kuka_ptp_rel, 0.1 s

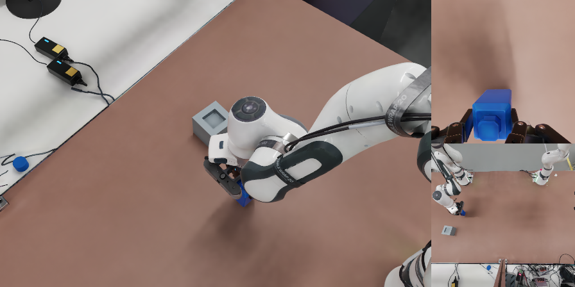R joints -1 10 7 -140 -3 148 -72, 475 59 83, -2 -1 -100, 99 -14 -2, 47. Camera 175 534 1227, 33 -39 -86, -76 -64 0

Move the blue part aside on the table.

PTP_REL {A1 0.05, A2 0.22, A3 0.03, A4 -0.71, A5 -0.25, A6 0.90, A7 0.24}
GRIP(7.5)
